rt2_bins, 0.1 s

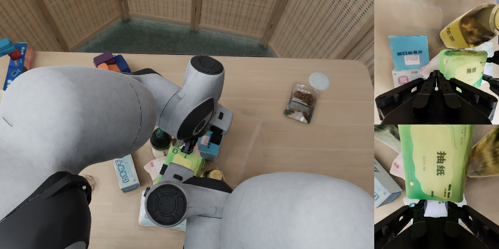R 218 41 66, 15 2 -99, -30 -95 -7, 40. L 368 -8 97, -23 6 -97, -93 29 24, 1. Camera 112 12 895, 38 -1 -92, 5 -100 3

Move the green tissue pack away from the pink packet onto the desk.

0 124 129 133 129 130 128 136 127 128 132 129 128 128 254
